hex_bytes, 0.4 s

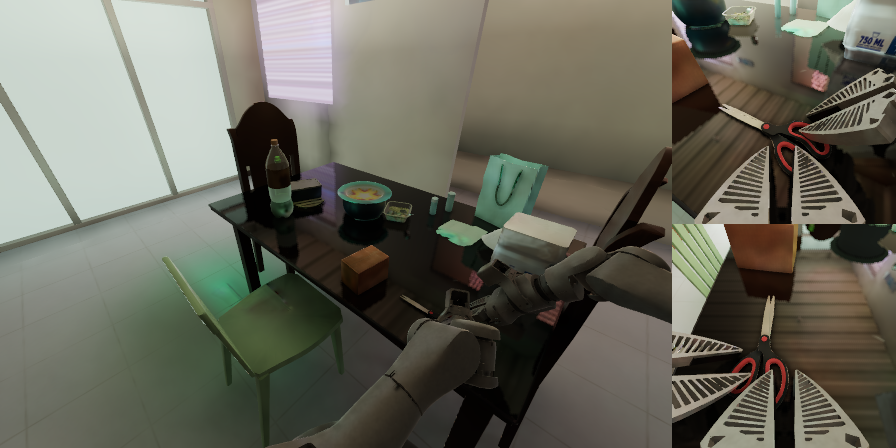R 331 619 516, -42 82 39, 68 0 73, 24. L 270 618 480, 21 71 67, 96 0 -29, 29. Base. Camera 639, -1 52 86, 100 2 0

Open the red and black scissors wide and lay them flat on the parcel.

7F57FE819807801802CC88077FD8047FF805808C1C800800800
